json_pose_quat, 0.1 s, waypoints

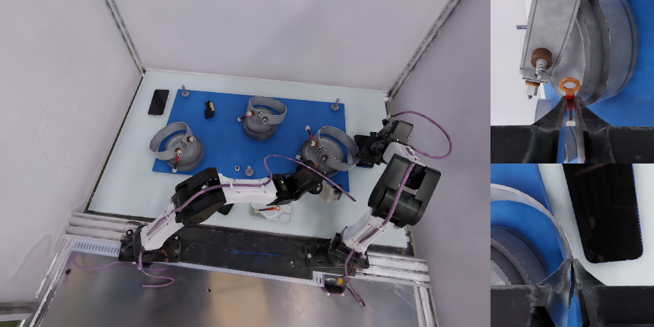R 362 -428 56, 59 4 -81, -35 -89 -30, 5. L 296 -233 96, 64 -61 -47, -50 13 -86, 8. Camera -149 -25 937, 47 3 -88, 3 -100 -1
{"right": {"position": [0.362, -0.428, 0.056], "rotation": [0.091, -0.926, 0.219, -0.295], "gripper": 0.005}, "left": {"position": [0.296, -0.233, 0.096], "rotation": [0.146, -0.433, 0.739, -0.495], "gripper": 0.008}}

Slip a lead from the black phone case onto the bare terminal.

{"right": {"rotation": [0.095, -0.927, 0.217, -0.292], "gripper": 0.000}, "left": {"position": [0.302, -0.243, 0.121], "rotation": [0.144, -0.435, 0.711, -0.533], "gripper": 0.000}}
